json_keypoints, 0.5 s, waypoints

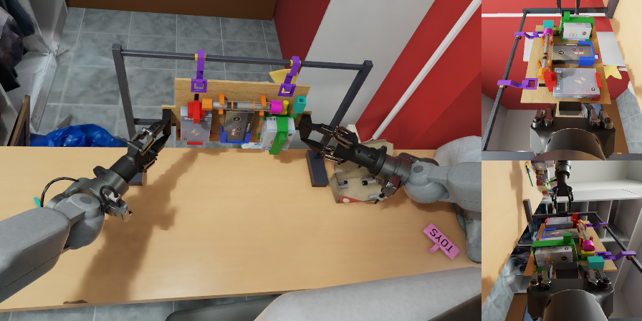R 515 -119 196, 55 84 -2, 3 0 100, 56. L 545 228 199, 76 -65 -2, -2 1 -100, 56. Camera 15 232 873, 53 -20 -83, -16 -98 14
{"right": {"points": [449.2, -219.8, 198.1, 513.7, -119.5, 157.5, 516.3, -119.4, 233.9]}, "left": {"points": [453.9, 305.5, 201.6, 544.4, 228.0, 160.9, 546.1, 227.5, 236.9]}}

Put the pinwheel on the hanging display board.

{"right": {"points": [439.4, -237.4, 200.3, 504.3, -137.2, 159.9, 506.7, -137.2, 236.8]}, "left": {"points": [439.0, 318.6, 202.2, 529.3, 240.9, 160.8, 531.2, 240.5, 238.2]}}
